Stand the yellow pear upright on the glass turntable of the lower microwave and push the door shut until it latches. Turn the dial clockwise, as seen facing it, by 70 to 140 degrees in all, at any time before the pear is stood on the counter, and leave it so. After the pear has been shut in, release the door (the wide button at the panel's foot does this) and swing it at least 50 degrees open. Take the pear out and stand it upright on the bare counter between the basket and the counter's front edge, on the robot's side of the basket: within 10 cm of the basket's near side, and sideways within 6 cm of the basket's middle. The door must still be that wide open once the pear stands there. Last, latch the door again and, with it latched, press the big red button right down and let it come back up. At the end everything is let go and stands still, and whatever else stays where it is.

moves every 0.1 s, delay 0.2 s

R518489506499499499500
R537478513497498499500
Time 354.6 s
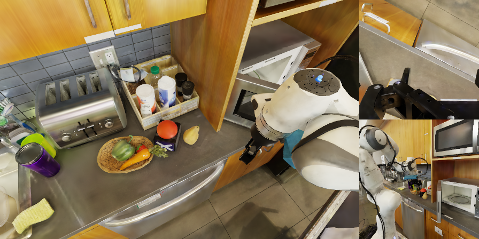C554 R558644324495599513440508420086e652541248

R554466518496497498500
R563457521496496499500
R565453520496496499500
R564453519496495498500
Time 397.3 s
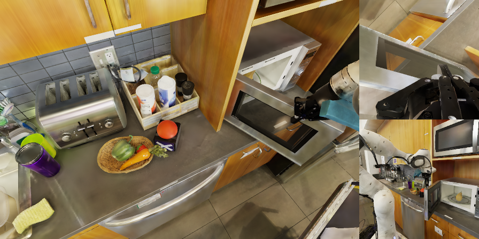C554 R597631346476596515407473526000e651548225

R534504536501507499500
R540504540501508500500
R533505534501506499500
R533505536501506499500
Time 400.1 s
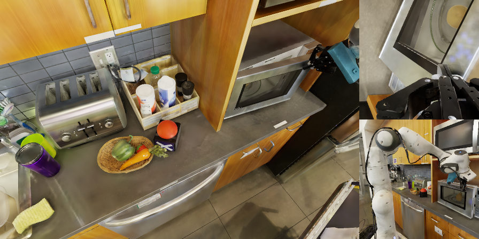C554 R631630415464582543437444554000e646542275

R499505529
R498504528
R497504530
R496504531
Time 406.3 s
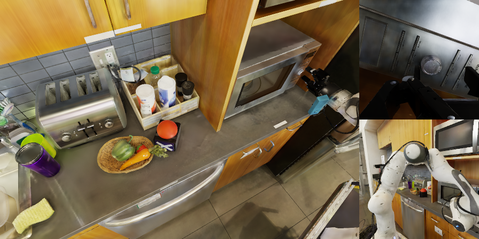C554 R651654436455497589474405484062e653560311

R493514505497498499500
R492513507497498499500
R493514507497499499500
R493515509496499499500
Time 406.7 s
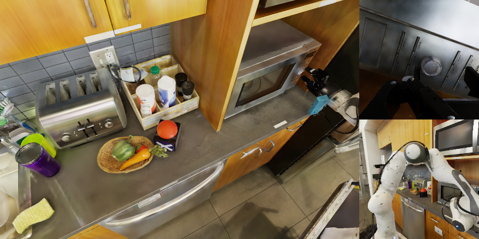C554 R650653436455497589474405483062e653560311

R494516510496499499500
R495517509496500499500
R496517508496500499500
R496517507496500499500
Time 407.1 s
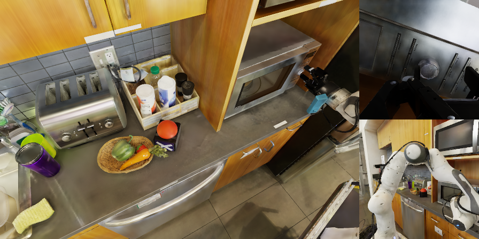C554 R649652437454496589474405483062e653560311

R496516507496500499500
R496516507496499499500
R496516506496499499500
R497515505496500499500
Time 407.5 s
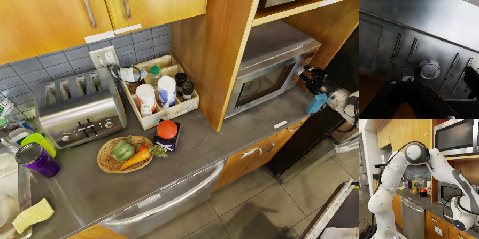C554 R649653438454496589474405483062e653560312

R499512503497500500500
R501506501
R502502500
R502499499
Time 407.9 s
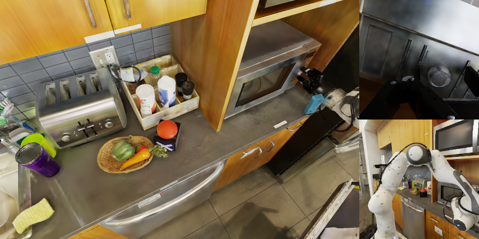C554 R648657439454499589472405485062e653562313

R502498499
R502498499
R502498498
R502498498
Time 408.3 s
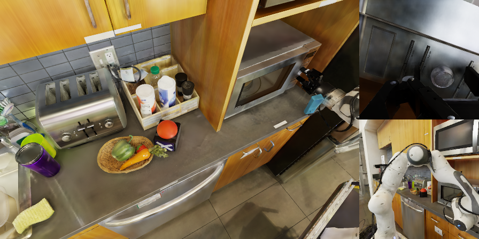C554 R648657440454500589473405486062e653562314

R501498498
R501498498
R500498498
R500498498
R500498498
R500498498
R500498498
R500498498
R500499498
hold
R499500498
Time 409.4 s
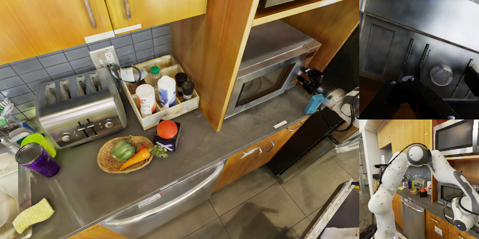C554 R648657440454500589473405486062e653562314

hold
hold
hold
hold
hold
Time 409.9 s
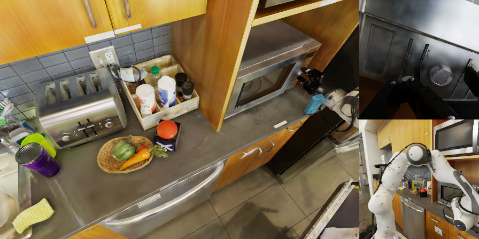C554 R648657439454500589473405486062e653562313

R502500501500500500488
R504500502500500500488
R504500502500500500460
R503500502500500500460
R502500502500499500460
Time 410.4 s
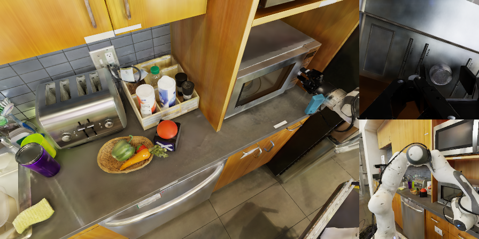C554 R649657439454500589473405486050e653562313

R501500502500499500460
R501500502500499500470
R501500502500499500470
R501500502500499500470
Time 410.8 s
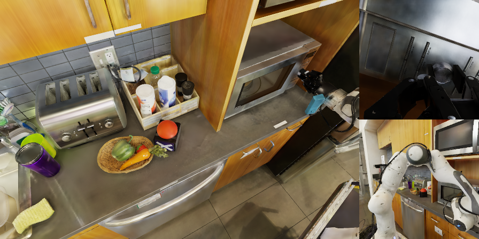C554 R649657439454500589473405486030e653562313

R501500502
R501500502
R501500502
R501500502
R501500502492499518490
R501500502483499537490
R501499502476499551490
R501499502474499558490
R501499502472499561490
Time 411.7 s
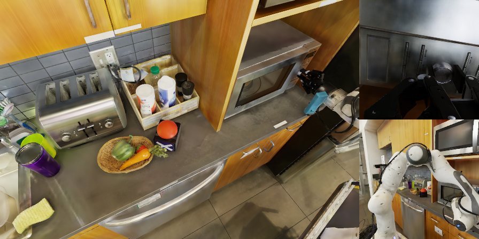C554 R649657439455500589494400497030e653562313

R501499502472499562490
R501499502471499562490
R501499502471499563490
R501499503471499563490
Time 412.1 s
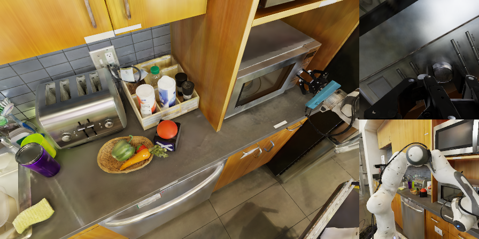C554 R649657439455500589553419526030e656562313

R501499503471499563490
R501499503479499544490
R501499503488499525490
R501499503494499512490
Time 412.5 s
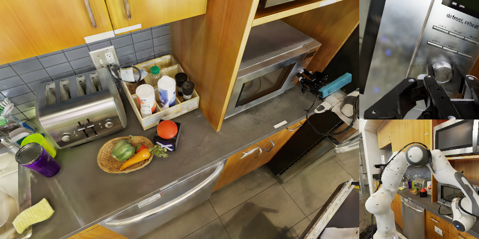C554 R649657439455500589587476544031e658562312

R501499503497499506490
R501499503498499503490
R501499503
R501499503
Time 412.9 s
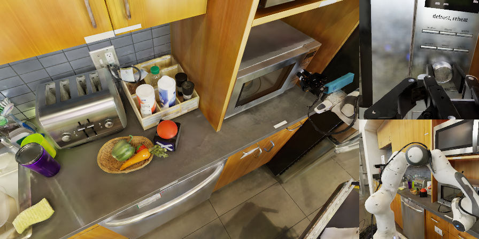C554 R649657439455500589589492545030e659562312

R501499503
R501499503
R501499503
R501499503
